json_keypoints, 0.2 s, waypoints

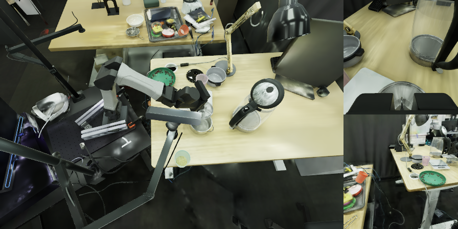R 501 -48 105, 83 24 -50, 29 -96 2, 2. Camera 318 -453 831, 3 46 -89, 100 -6 0
{"arm": {"points": [401.1, -76.5, 165.5, 497.5, -37.3, 104.9, 503.9, -58.6, 105.3]}}

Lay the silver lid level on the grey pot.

{"arm": {"points": [413.3, -40.1, 196.6, 513.2, -5.4, 139.1, 518.1, -24.8, 139.4]}}
